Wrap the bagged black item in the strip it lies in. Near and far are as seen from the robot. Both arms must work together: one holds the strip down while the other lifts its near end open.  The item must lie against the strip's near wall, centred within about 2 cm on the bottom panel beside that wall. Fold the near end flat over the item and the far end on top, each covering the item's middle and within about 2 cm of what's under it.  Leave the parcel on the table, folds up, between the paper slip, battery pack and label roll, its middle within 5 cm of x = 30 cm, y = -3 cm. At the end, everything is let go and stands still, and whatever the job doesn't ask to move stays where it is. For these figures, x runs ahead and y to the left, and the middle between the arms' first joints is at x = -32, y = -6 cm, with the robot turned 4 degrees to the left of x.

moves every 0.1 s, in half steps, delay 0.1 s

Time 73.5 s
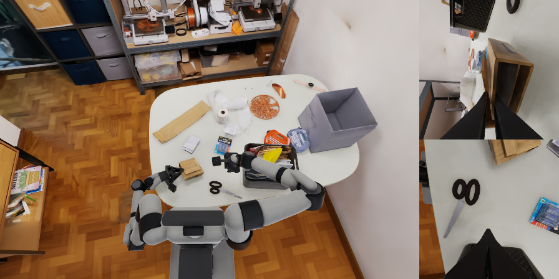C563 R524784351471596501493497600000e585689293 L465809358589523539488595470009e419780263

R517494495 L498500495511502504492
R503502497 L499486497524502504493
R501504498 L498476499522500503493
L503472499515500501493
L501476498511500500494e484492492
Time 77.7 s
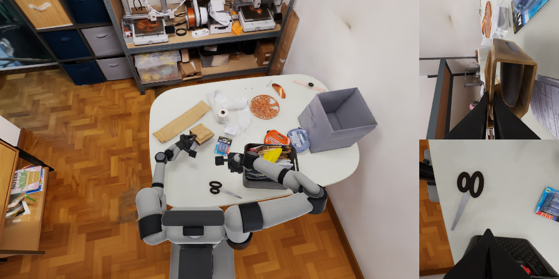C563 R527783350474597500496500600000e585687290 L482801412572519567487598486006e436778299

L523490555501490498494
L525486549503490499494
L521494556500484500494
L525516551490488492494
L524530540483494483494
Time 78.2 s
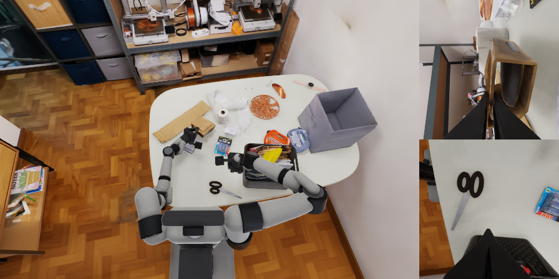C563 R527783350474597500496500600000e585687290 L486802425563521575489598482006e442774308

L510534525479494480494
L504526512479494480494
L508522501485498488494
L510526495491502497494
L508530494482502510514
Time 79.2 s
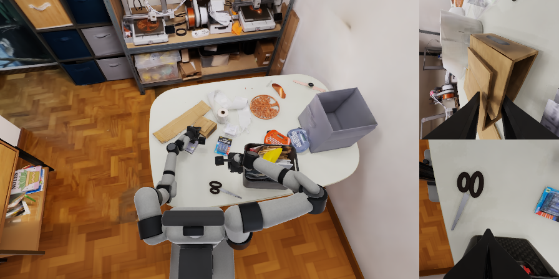C563 R527783350474597500496500600000e585687290 L487814430556546568488586451026e447770314

L492516499468500525510
L499504502471500524504
L499496496482500515505
L501486492492502504500
L490480482
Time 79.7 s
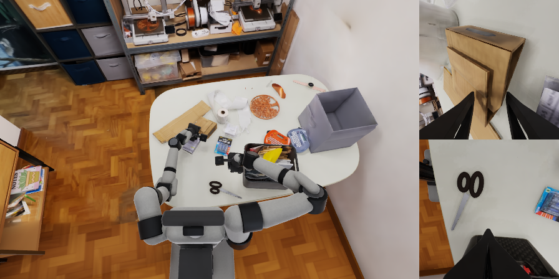C563 R527783350474597500496500600000e585687290 L485816429545570555473570434042e447769315

L481478470
L475460464
L475448462
L481428468
L483420475
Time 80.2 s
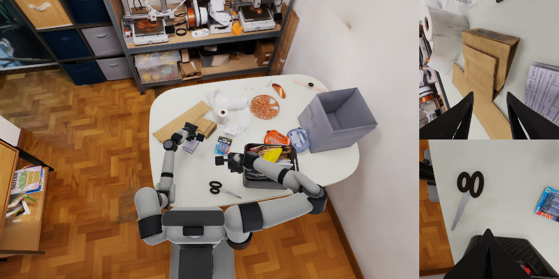C563 R527783350474597500496500600000e585687290 L481804423545571555473569433043e445774308

L488454485
L494490494
L498514495
L498512495
L498510495
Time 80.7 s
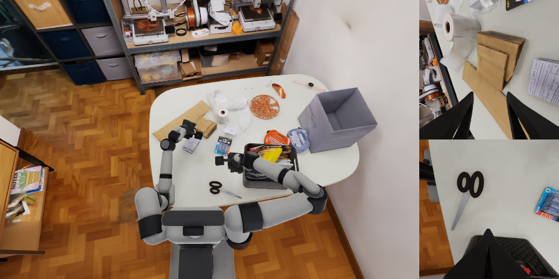C563 R527783350474597500496500600000e585687290 L479794421545570555473570434043e445776306

L498510495
L499508497
L498506499
hold
hold
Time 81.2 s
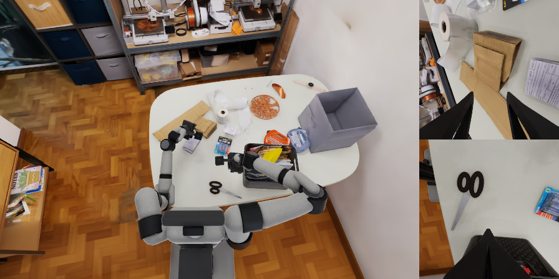C563 R527783350474597500496500600000e585687290 L479796421545571554473569433043e445776306

hold
hold
hold
hold
hold
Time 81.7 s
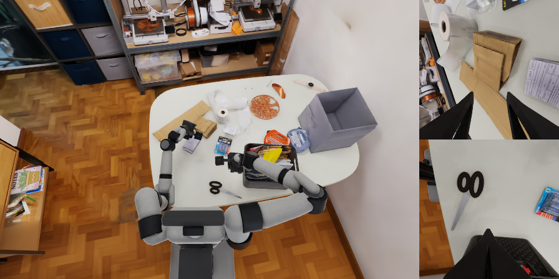C563 R527783350474597500496500600000e585687290 L479796421545571554473569433043e445776306

hold
hold
hold
hold
hold
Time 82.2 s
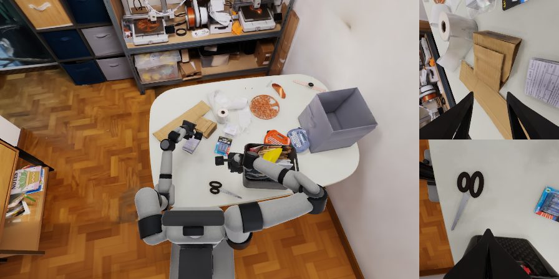C563 R527783350474597500496500600000e585687290 L479796421545571554473569433043e445776306

hold
hold
hold
hold
hold
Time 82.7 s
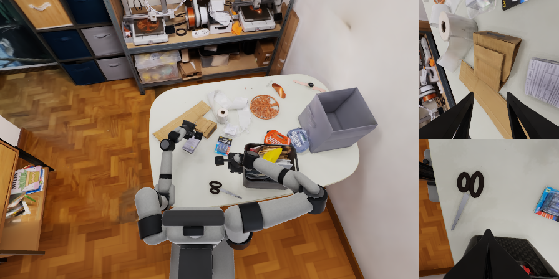C563 R527783350474597500496500600000e585687290 L479796421545571554473569433043e445776306

done
